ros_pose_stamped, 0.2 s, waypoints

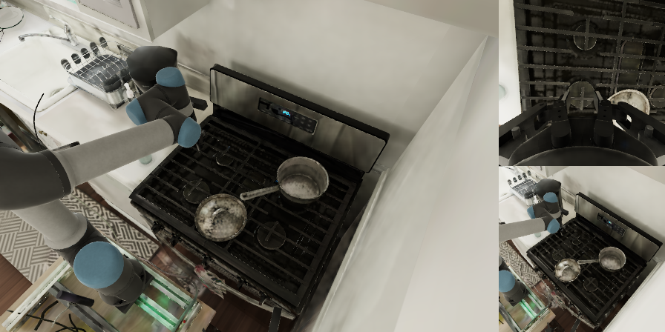R 487 54 207, 1 -13 -99, 9 -99 13, 38. Camera 16 -482 1036, 49 31 -82, 54 -84 1
pose: {position: {x: 0.4869, y: 0.0538, z: 0.2070}, orientation: {x: 0.997, y: 0.047, z: 0.000, w: 0.066}}
gripper: {position: 0.0383}

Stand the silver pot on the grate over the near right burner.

pose: {position: {x: 0.5275, y: -0.0563, z: 0.2032}, orientation: {x: 0.996, y: 0.064, z: 0.004, w: 0.069}}
gripper: {position: 0.0381}
